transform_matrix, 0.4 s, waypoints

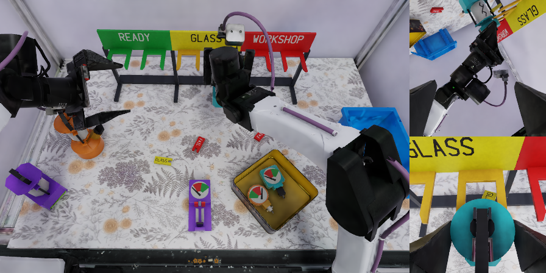R 532 -48 196, 96 -1 -27, -1 -100 -2, 70. L 380 200 277, 49 -63 -60, 85 17 50, 98. Camera 14 7 708, 50 0 -87, 1 -100 1
right matrix: 0.272 -0.014 0.962 0.532 -0.019 -1.000 -0.009 -0.048 0.962 -0.016 -0.272 0.196; gripper: 0.070
left matrix: 0.214 0.846 0.489 0.380 0.757 0.173 -0.630 0.200 -0.618 0.505 -0.603 0.277; gripper: 0.098

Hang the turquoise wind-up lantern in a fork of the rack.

right matrix: 0.270 0.003 0.963 0.548 -0.009 -1.000 0.006 -0.047 0.963 -0.011 -0.270 0.193; gripper: 0.029
left matrix: 0.213 0.847 0.488 0.380 0.757 0.173 -0.630 0.200 -0.618 0.503 -0.604 0.277; gripper: 0.099
